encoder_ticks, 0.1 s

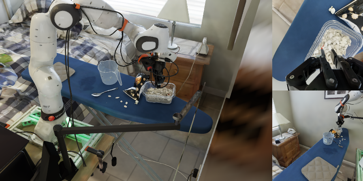R joints -31 11 -20 -117 0 128 -2, 355 -456 113, -5 -3 -100, 75 66 -6, 22. Camera -690 -792 914, 72 32 -61, 41 -91 0
1690,2173,1818,712,2047,3505,2025,22

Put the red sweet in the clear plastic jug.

1687,2231,1818,740,2052,3535,2019,21
